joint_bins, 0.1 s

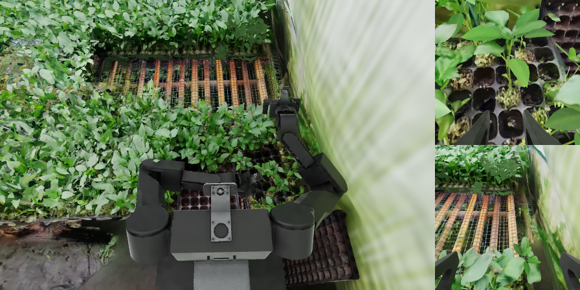R joints -47 37 35 -108 -33 -38 60, 568 -261 373, 95 -1 -32, 0 -100 2, 99. L joints 54 -12 -96 107 52 11 -33, 264 -181 138, 6 -82 -57, -100 -6 -1, 32. Camera -184 8 1218, 53 -1 -85, -2 -100 -1

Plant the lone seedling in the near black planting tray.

126 127 127 131 128 129 125 253 128 130 128 125 128 127 129 80
